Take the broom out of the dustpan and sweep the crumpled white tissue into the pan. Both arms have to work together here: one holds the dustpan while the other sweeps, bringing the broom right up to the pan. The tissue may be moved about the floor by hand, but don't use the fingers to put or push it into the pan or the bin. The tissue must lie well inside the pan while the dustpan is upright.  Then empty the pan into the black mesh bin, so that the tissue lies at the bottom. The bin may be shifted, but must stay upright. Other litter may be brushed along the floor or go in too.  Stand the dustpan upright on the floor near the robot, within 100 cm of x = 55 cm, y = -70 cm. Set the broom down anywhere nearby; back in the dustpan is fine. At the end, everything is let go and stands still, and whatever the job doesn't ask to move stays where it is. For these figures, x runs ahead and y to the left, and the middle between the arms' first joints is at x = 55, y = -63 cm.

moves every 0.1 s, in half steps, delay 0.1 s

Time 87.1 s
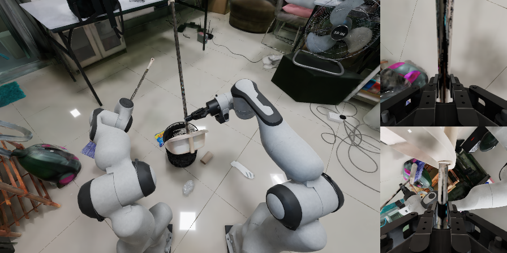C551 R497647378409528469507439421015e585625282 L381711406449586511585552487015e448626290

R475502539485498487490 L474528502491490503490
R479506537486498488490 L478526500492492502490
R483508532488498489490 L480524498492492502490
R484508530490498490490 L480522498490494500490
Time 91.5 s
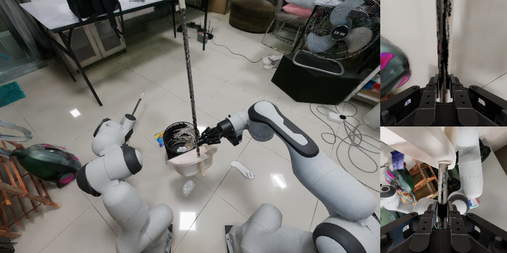C551 R512652343411526462523455414015e612630256 L371756394450584478586549487015e431639311

R533544428528498505490 L508566479496494499490
R535546425530498506490 L508568479494494501490
R539552420533498508490 L506572477494496501490
R531546434530498506490 L505560482
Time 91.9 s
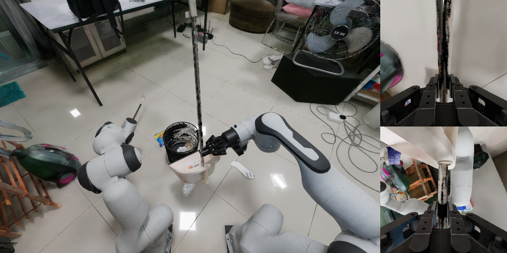C551 R517656333411525462527463411015e618635246 L371765391451583474587547487015e429642314

R539552440527498507490 L506562485497496501490
R546560444527496507490 L506560487498496499490
R553570444530496506490 L505564489498496499490
R545560456525496505490 L505554493
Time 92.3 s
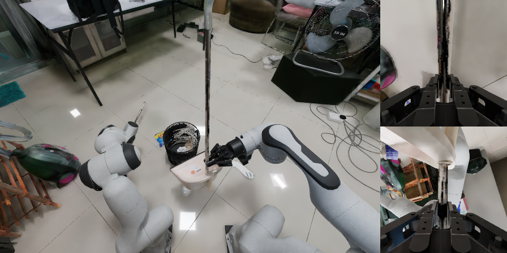C551 R522661325411525462530470409015e622641238 L372772388451582470587546486015e428645317

R552564463521494505490 L504552498
R559568471520492506490 L502552501503498499490
R568578476518488505490 L502554504
R555566484515490506490 L501546506
